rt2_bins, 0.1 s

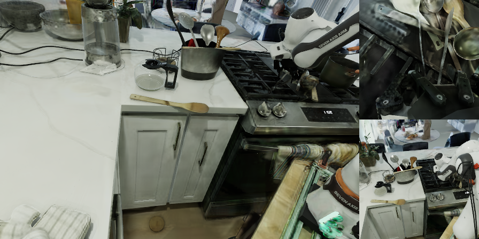R 373 -425 53, -7 -52 -85, -99 14 0, 64. Camera 215 635 445, 44 -64 -63, -74 -66 15

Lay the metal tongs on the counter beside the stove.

0 128 128 128 128 128 128 188
